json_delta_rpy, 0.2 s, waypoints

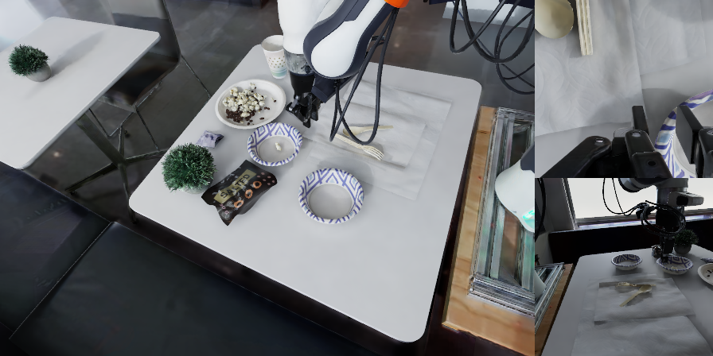R 502 -5 92, -2 -1 -100, 30 95 -1, 26. Camera 273 516 669, 36 -45 -82, -89 -43 -15

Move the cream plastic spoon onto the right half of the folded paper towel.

{"arm": {"position": {"x": -37.7, "y": -22.8, "z": 0.3}, "rotation": {"roll": 0.2, "pitch": -1.0, "yaw": 13.5}, "grip": 0.31}}
